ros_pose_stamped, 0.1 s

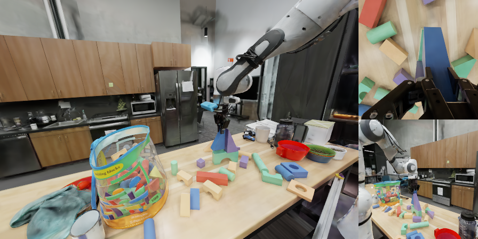R 519 3 208, 1 -1 -100, 91 -41 1, 27. Camera 113 560 475, 80 -54 -27, -57 -82 -7
pose: {position: {x: 0.5186, y: 0.0026, z: 0.2082}, orientation: {x: 0.840, y: 0.543, z: 0.001, w: 0.007}}
gripper: {position: 0.0274}

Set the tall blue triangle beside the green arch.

pose: {position: {x: 0.5208, y: 0.0054, z: 0.2094}, orientation: {x: 0.841, y: 0.541, z: 0.000, w: -0.002}}
gripper: {position: 0.0001}
